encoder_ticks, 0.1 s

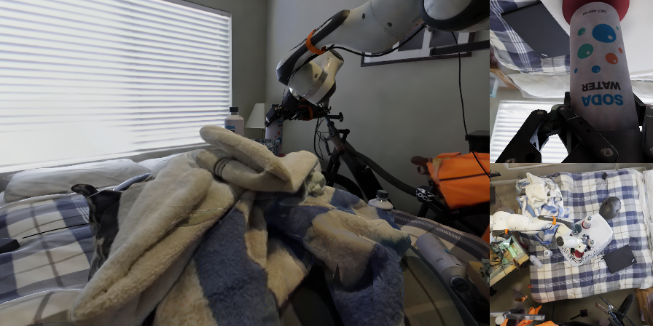R joints -31 41 -13 -81 50 166 -49, 659 -594 381, 63 -40 -66, 52 85 -3, 66. Camera 439 432 479, 30 -92 -24, -95 -31 1
1700,2515,1900,1132,2615,3933,1490,66

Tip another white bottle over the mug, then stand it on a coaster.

1701,2507,1900,1114,2614,3935,1489,25
